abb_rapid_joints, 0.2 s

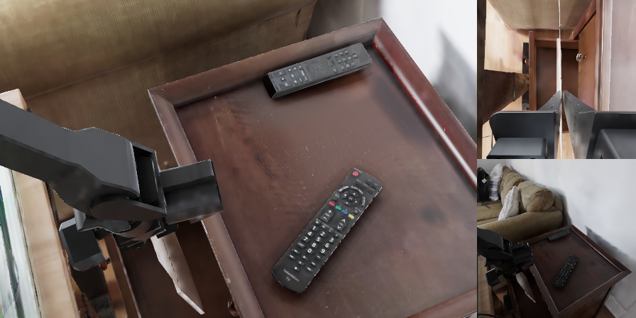R joints -7 91 37 -31 -19 -100, 241 25 295, 12 32 -94, 99 4 14, 1. Camera 236 -339 1013, 18 50 -85, 94 -34 0
MoveAbsJ [-7.3,90.9,36.7,-30.9,-19.2,-100.1], vmax, fine, tool0;
g_MoveTo 1.1;

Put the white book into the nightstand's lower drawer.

MoveAbsJ [-6.9,93.0,34.4,-24.6,-19.1,-99.6], vmax, fine, tool0;
g_MoveTo 0.0;
